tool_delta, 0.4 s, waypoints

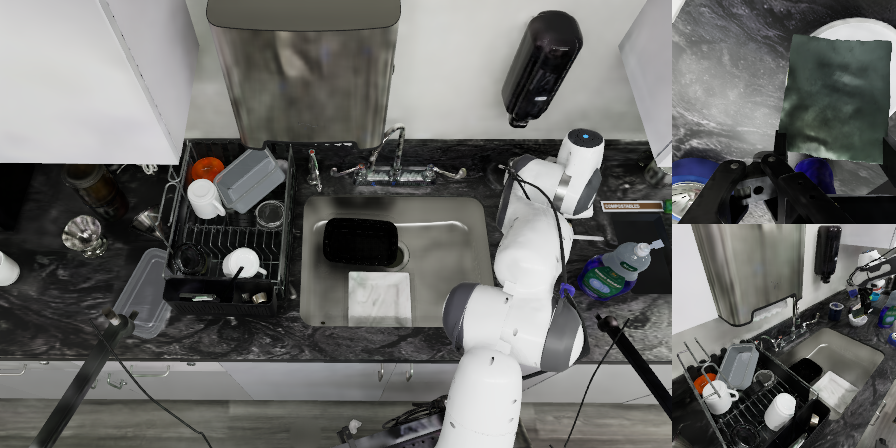R 576 1210 595, 18 97 -14, 77 -4 64, 67. Camera 1330, 0 89 45, 100 0 0

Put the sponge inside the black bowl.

R569390476491503438460
